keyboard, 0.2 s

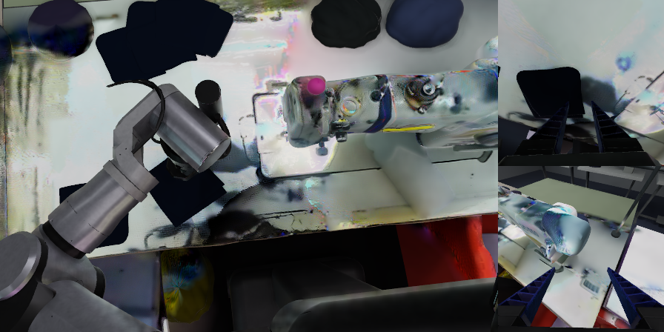R 689 620 168, -47 56 68, 81 -4 59, 103. L -61 808 121, 1 100 0, 81 0 59, 46. Camera 841, 4 99 14, 100 -4 0

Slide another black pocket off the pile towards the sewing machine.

L> a1 f2 q1
